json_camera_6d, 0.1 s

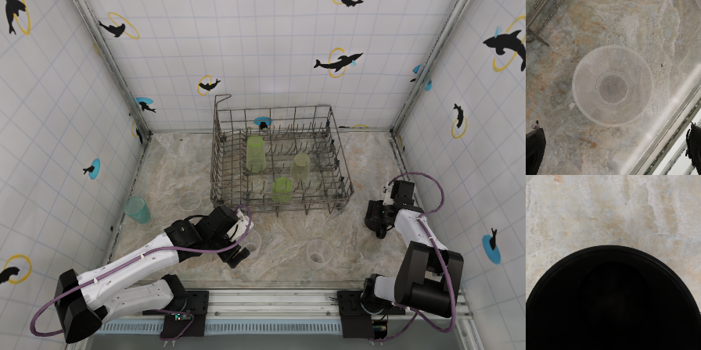R 422 138 991, 14 13 98, 96 22 -17, 79. L -79 209 860, 40 25 88, 61 64 -47, 95. Camera 971, -2 -57 -82
{"right": {"position": [0.422, 0.138, 0.991], "rotation": [0.240, -0.966, 0.091, 0.960, 0.223, -0.170], "gripper": 0.079}, "left": {"position": [-0.079, 0.209, 0.860], "rotation": [0.681, -0.725, -0.103, 0.611, 0.640, -0.466], "gripper": 0.095}}

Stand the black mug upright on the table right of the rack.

{"right": {"position": [0.427, 0.132, 0.990], "rotation": [0.249, -0.966, 0.070, 0.955, 0.233, -0.184], "gripper": 0.073}, "left": {"position": [-0.079, 0.209, 0.860], "rotation": [0.681, -0.725, -0.103, 0.611, 0.640, -0.466], "gripper": 0.096}}
